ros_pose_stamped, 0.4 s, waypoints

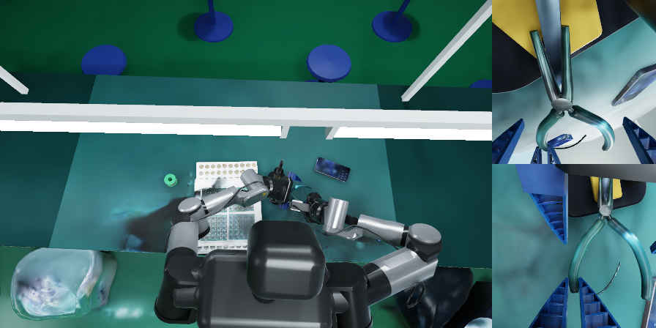R 325 -205 66, 35 19 -92, 94 -11 33, 11. L 378 -165 60, 12 -66 -74, 90 -24 37, 100. Camera 46 43 1295, 35 2 -94, 4 -100 0
right_pose: {position: {x: 0.3246, y: -0.2053, z: 0.0663}, orientation: {x: 0.719, y: 0.665, z: 0.197, w: 0.049}}
right_gripper: {position: 0.0105}
left_pose: {position: {x: 0.3781, y: -0.1647, z: 0.0602}, orientation: {x: 0.775, y: 0.518, z: -0.144, w: 0.332}}
left_gripper: {position: 0.1001}

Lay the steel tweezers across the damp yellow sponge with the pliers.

right_pose: {position: {x: 0.3132, y: -0.2127, z: 0.0906}, orientation: {x: 0.722, y: 0.662, z: 0.196, w: 0.046}}
right_gripper: {position: 0.0000}
left_pose: {position: {x: 0.3668, y: -0.1555, z: 0.0925}, orientation: {x: 0.774, y: 0.520, z: -0.146, w: 0.331}}
left_gripper: {position: 0.1006}
